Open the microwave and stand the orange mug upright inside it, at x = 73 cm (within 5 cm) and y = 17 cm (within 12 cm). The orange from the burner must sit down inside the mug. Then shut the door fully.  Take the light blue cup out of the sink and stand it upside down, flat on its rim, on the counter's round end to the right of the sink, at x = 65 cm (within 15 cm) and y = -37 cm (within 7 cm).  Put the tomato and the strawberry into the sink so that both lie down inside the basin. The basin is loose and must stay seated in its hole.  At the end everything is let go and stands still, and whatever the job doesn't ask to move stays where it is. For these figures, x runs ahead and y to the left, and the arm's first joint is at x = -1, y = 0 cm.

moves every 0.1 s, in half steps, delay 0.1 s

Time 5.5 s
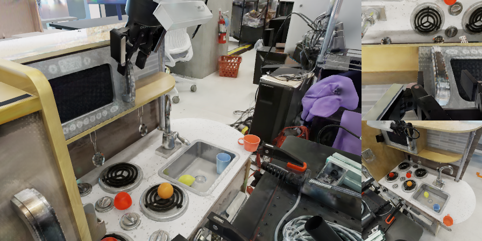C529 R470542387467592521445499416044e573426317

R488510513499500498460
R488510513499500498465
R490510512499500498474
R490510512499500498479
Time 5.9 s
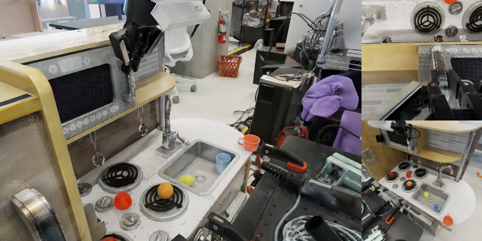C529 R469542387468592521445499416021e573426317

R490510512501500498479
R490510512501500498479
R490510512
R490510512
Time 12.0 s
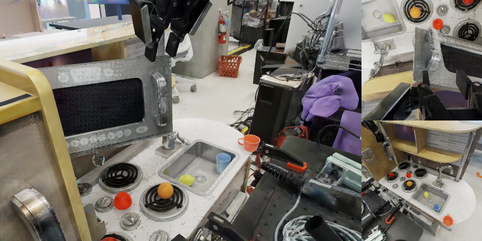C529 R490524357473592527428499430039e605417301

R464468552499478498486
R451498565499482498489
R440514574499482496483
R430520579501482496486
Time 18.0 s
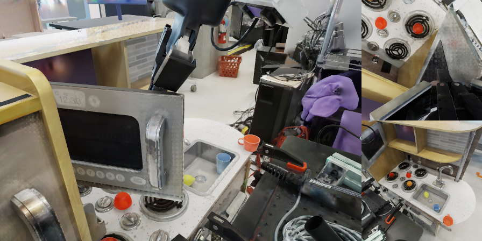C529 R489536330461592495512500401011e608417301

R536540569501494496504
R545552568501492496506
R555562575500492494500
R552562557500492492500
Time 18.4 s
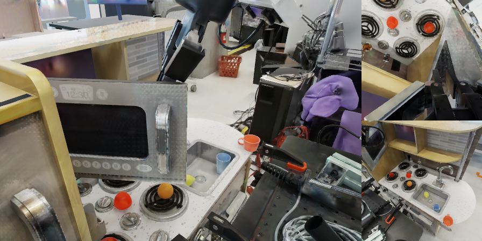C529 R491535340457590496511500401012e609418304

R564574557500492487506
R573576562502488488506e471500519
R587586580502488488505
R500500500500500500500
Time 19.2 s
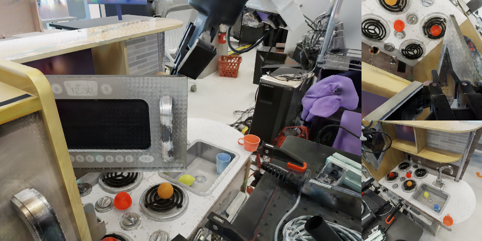C529 R495537345456590495510499401018e610418305

hold
hold
R498496501501500498495
R496490501501500498495
R486486485501498496487
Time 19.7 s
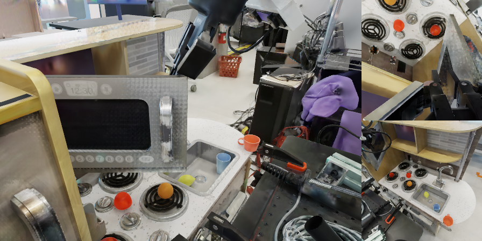C529 R495537345456590495510499401015e610418305

R477482472502496494491
R472482454502496492489
R474486446502496492500
R479492452500498492500
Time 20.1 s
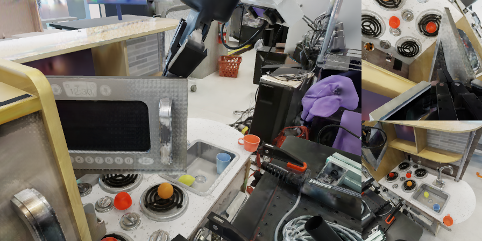C529 R491535337458590496512501401000e610418304

R487496461500498492500
R492498471500498492500
R496500478500498492500
R499500483500498492500
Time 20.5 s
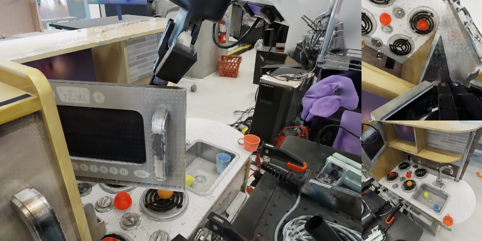C529 R489534330459591495513501401000e609418302

R502500488500498492500
R502500492500500492500
R502500492500500492500
R502500492500500494500
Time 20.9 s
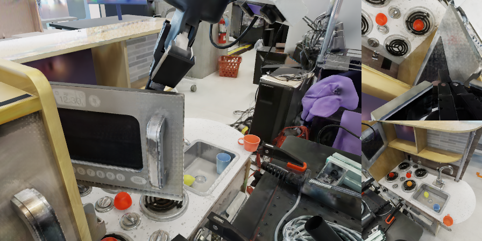C529 R488534327460592495513501401000e609418301

R501500490500498494500
R503500497500498494500
R504500501500498494500
R505500506500500494500
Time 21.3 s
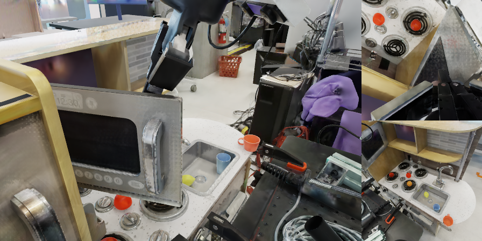C529 R488534324461592495513500401000e609417301

R504500507
R504500507
R504500507
R502498509
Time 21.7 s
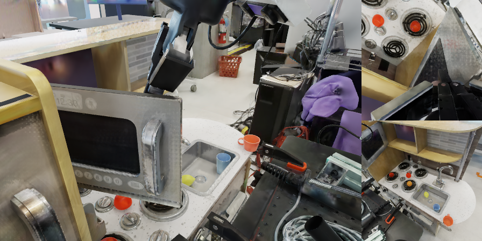C529 R488535324462592495513500401000e609417300

R498496508
R496496505
R498498501
hold
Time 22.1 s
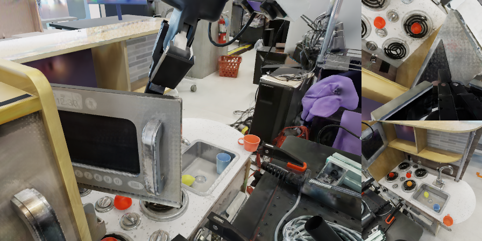C529 R488534325463593495513500401000e609417300

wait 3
R502500513
R505498525500498500500
R514498552500496500500
R521496575500492500500
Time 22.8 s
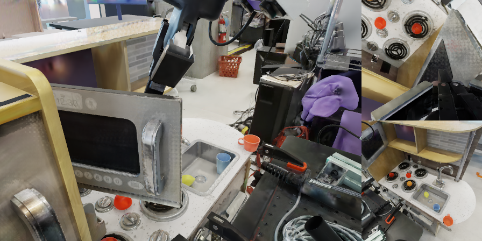C529 R489534327463593495513500401000e609417301

R521496569500492500500
R526502573500490500514
R531510570499488502500
R538514576499488502500
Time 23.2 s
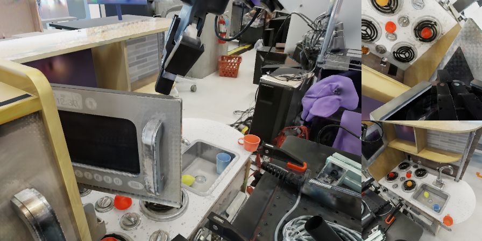C529 R492534337464593495515500401007e610418302

R544524578499488502500
R547532574499490502500
R548538571499490502500
R535532550499492502500
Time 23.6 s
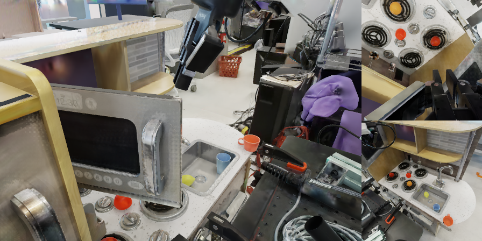C529 R500538351465593494519501402014e610418305

R538536549499490502500
R540540549499490504500
R547544560497490503500
R536536546499492502500
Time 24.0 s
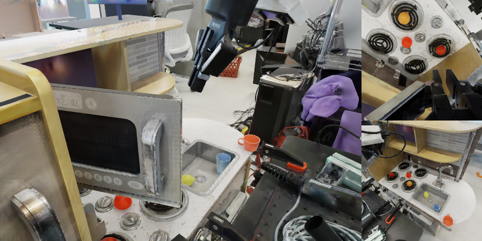C529 R506542358465593493522500402014e609418307

R534536548499492502510
R533536550499490502510
R539542560499490502508
R528534552501492502500
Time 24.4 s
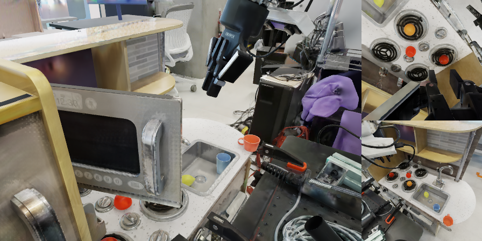C529 R513547366465593491524499403024e607418309

R529536557501492502506
R530536559501490502506
R538542568501490502505
R528534559504492501500
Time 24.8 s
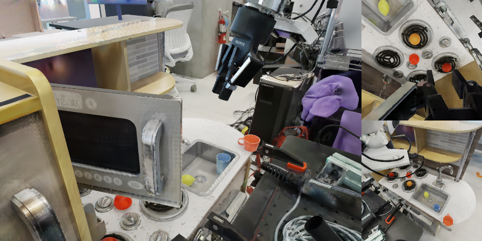C529 R520552373465593489527498404031e602419312

R532536562504492501507
R531540564504492501507
R539546572504492501505
R531538564506494502500
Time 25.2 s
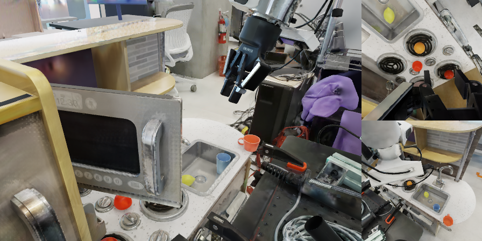C529 R526557382464592486530498405038e593420314

R534544569506496502507
R538548570505498504507
R545554578505500504507
R538544568505500504500
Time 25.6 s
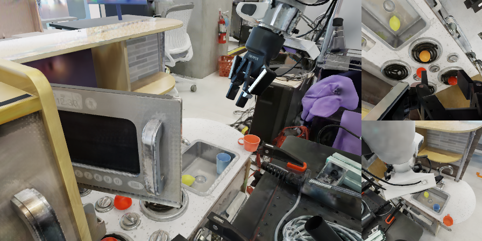C529 R531563388463592486530498405045e584422316

R536550567505502504506
R532554568507504506506
R536562574506506508506
R532552562507504506500
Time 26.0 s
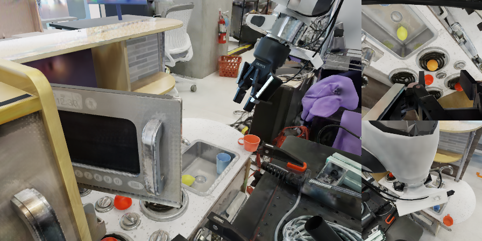C529 R537569396460591486528498404051e574427321

R535554565507504506507
R534556569506506508507
R536562575505508510505
R531552565506506508500
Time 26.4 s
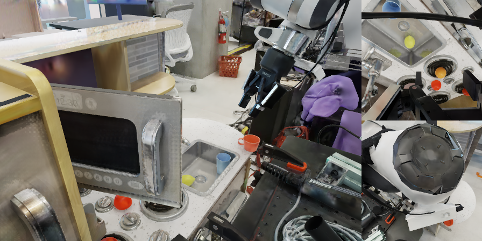C529 R543577403456589487524498403058e568433328

R536554567507506506507e478554566
R536558569506506508507e484556568
R538562576505506510505
R531550564506504508500
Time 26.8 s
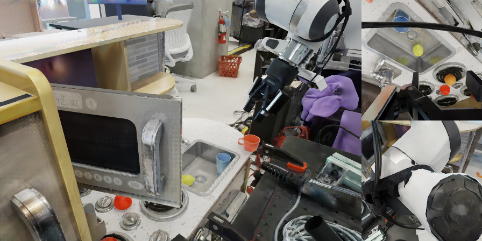C529 R549585411452587488519497402065e565441339

R534554567507506506506
R534558569508506507506
R538564576508508509507
R531554564508506507500
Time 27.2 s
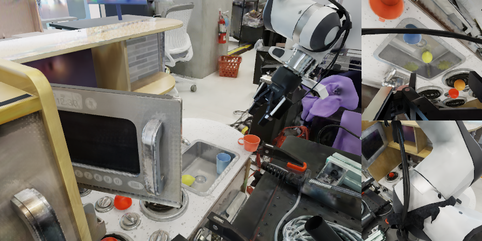C529 R554591417449585490515497401071e564448346

R537558565507506506507
R538560570506506508507
R539562572508506509507
R533554564508504507500
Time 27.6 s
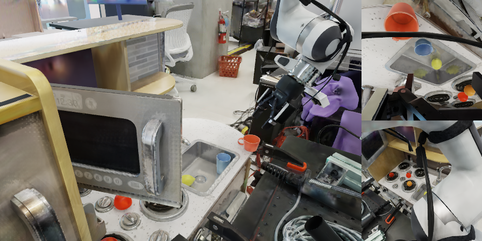C529 R560599425444583491511497401078e566457356

R532552560508504507505e525556549
R526544554509504505505e523548540
R521538550509504505500
R518532545509504505500
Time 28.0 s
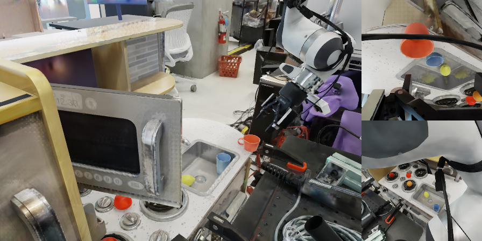C529 R565606431442581493508496400083e569464362

R515528540509502505500
R512524535508502502500
R511522533508500502500
R510522530508500502500
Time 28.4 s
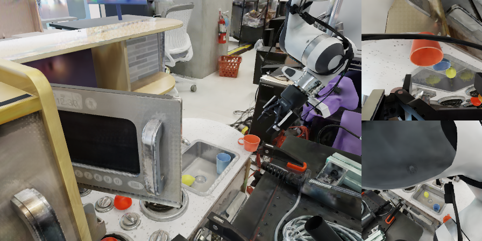C529 R567608434440580493506496400083e572468365

R510522528508502502500
R510522528508502502500
R510518524508502500500
R506514521508502500500
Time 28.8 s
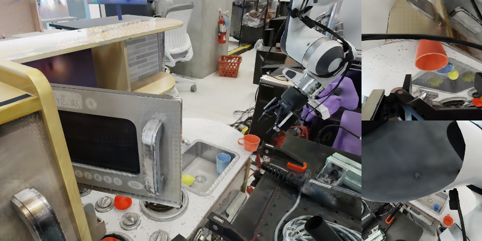C529 R568610436440580493506496400083e572470367

R503508518508502500500
R501506517508500500500
R502506515508500500500
R502506515508500500500
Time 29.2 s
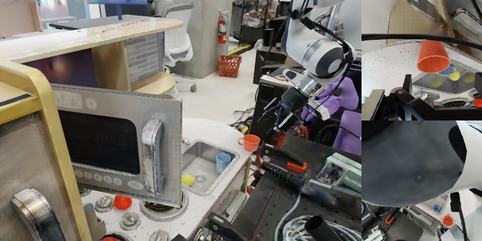C529 R568611437439579494505497400083e573471367

R503506511508500500500
R504506507
R505506504
R503504503
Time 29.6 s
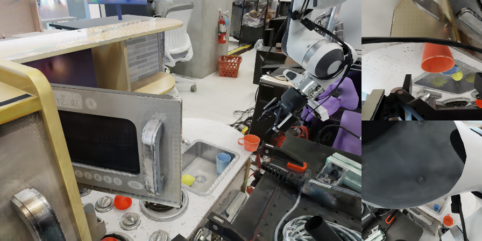C529 R568611438439579496505499400083e573472367

hold
hold
hold
hold
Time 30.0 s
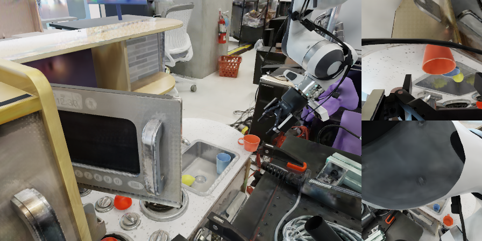C529 R568612439439579497506500400083e573472367

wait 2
R492508498
R484520497
R468544497
R455566497
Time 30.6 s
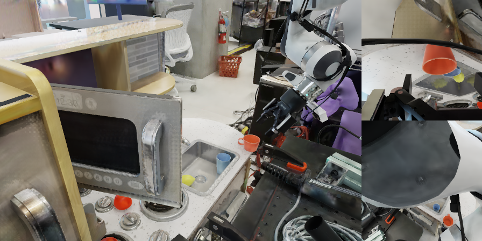C529 R566613438439579497505501400083e572474368

R455572497
R461570499
R475554501
R484538504
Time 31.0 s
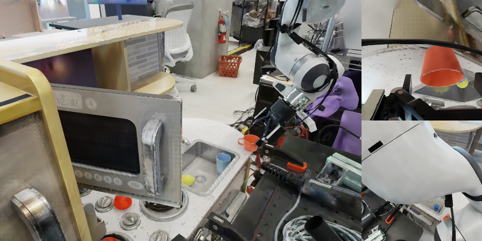C529 R559623437439579497505500400083e570479369

R494522505
R499510504
R501504502501500498460
R501502502499500498460
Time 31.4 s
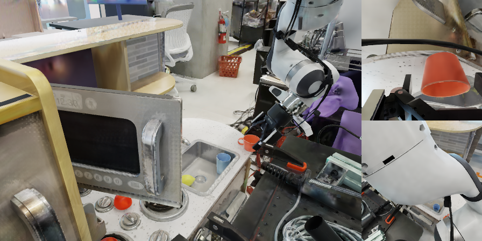C529 R558625438439579497505500400081e570482369

R502502501499500498460
R502504501499500498460
R502504499499500498460
R502504499498500499460
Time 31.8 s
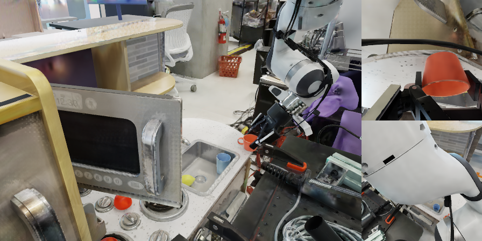C529 R558625438439579497505501400058e570482369

R502504499498500499460
R502504499498500499460
R502504499
R502504499
R501504496
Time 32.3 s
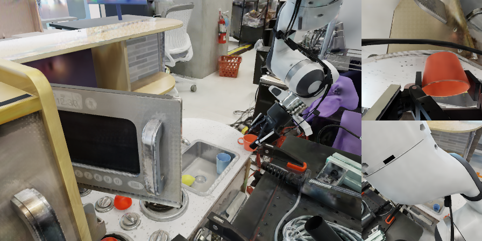C529 R558625438439579497505501400058e570482369

R501504496
R503494497
R505482497
R504458493
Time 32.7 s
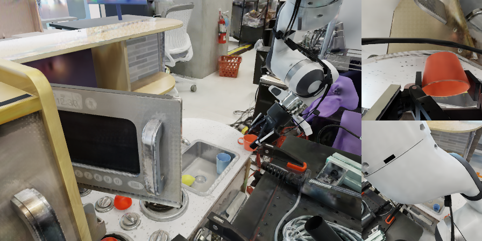C529 R559625438439579497505500400058e569481369

R503434490500502500490
R496398480499508502490
R488366469499512504490
R469346455499520504490
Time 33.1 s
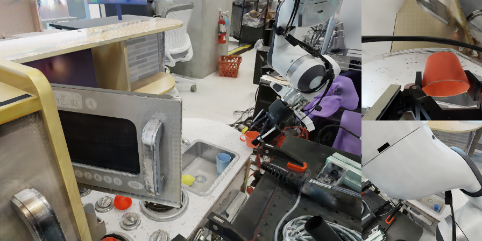C529 R560619440441581499502501400058e568476366

R452338444499524504490
R458374446499520504490
R437386437499522504490
R421394435499524504490
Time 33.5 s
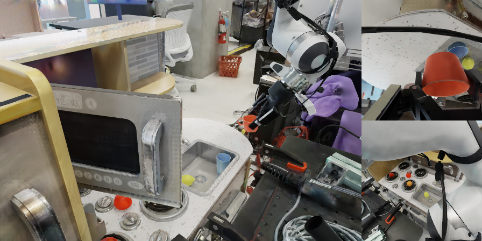C529 R555604438441581504494500400058e565463359

R401392433501528504490
R383388430501530504490
R411410440501522504490
R412410438501522504490
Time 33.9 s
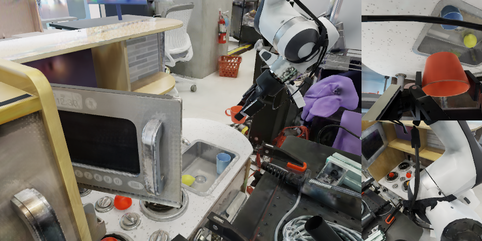C529 R538591432442581512480501402058e562451348

R411406440501524504490
R399398439501528504490
R386390435499528504490
R395396433499526504490
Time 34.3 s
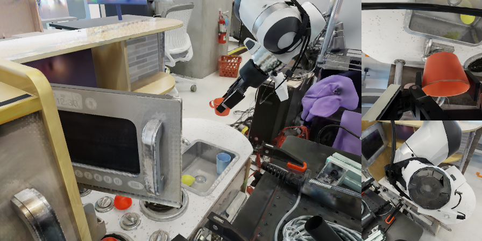C529 R526583428444581519469501405058e560444339

R409406435499522504490
R426418440501520504490
R457438454499514504490
R460446451499510504490
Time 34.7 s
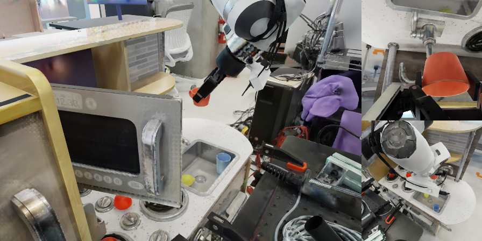C529 R510572421447581525459502409058e560438329

R456448445499508504490
R447446438499508504490
R439448425
R435450416
